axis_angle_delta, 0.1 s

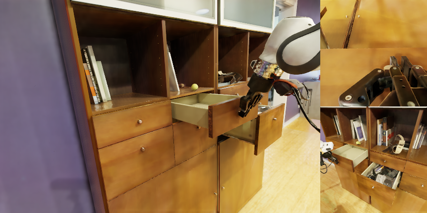R 415 62 278, 40 8 -91, -19 98 0, 14. Camera -10 614 474, 90 -39 -22, -41 -91 -8

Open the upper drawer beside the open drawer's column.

position: -0.2 0.0 0.0; rotation: -0.67 -0.17 0.73 0.4; gripper: 0.0
